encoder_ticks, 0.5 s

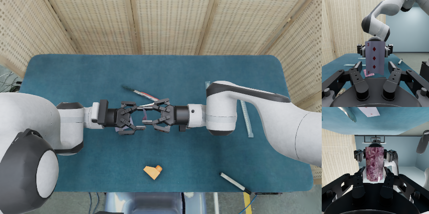R joints -40 41 49 -127 75 116 -18, 480 59 185, -7 100 1, -100 -7 0, 44. L joints 1 31 10 -130 -87 84 116, 478 75 151, 6 -100 0, -100 -6 0, 66. Camera 248 2 856, 37 1 -93, 6 -100 2
1597,2519,2604,606,2898,3364,1847,44,2058,2402,2156,574,1062,3001,3363,66

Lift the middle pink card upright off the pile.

1596,2514,2605,602,2897,3365,1848,44,2056,2398,2160,569,1062,3001,3364,66
